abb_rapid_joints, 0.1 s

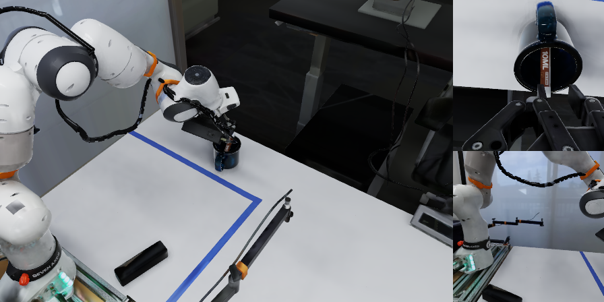R joints -2 24 -8 -119 30 164 -41, 670 -116 158, 40 4 -91, -9 100 0, 33. Camera -149 -704 1045, 59 41 -70, 57 -82 0
MoveAbsJ [-1.6,23.9,-7.6,-118.9,29.9,163.7,-40.7], vmax, fine, tool0;
g_MoveTo 32.7;

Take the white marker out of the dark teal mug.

MoveAbsJ [-2.4,26.9,-6.6,-117.1,31.2,164.9,-41.8], vmax, fine, tool0;
g_MoveTo 32.3;
